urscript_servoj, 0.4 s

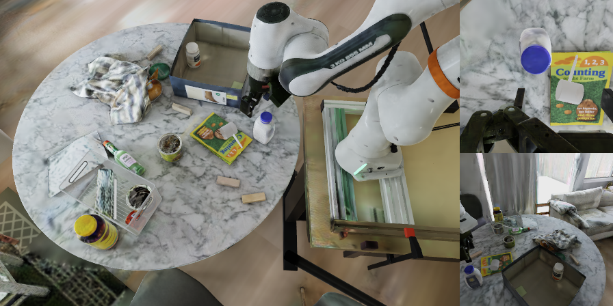R joints -2 -28 -9 -162 -5 137 30, 346 -63 195, 1 1 -100, 61 79 2, 81. Camera 395 498 992, 3 -45 -89, -100 -7 0
servoj([-0.0434, -0.4911, -0.1569, -2.8324, -0.0842, 2.3871, 0.5197])
rq_move(19)

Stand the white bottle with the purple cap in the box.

servoj([-0.0886, -0.5954, -0.1481, -2.9086, -0.1111, 2.3479, 0.5550])
rq_move(21)
